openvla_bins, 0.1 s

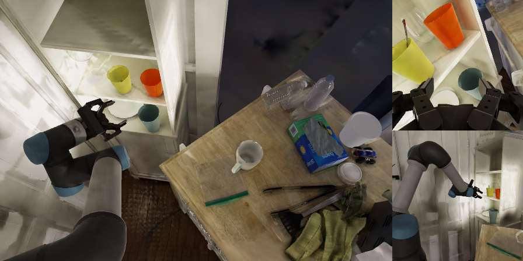R -272 -60 919, 53 -39 75, 52 85 8, 68. Camera 997, 0 -45 -89

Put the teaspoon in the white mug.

126 117 113 137 125 134 130
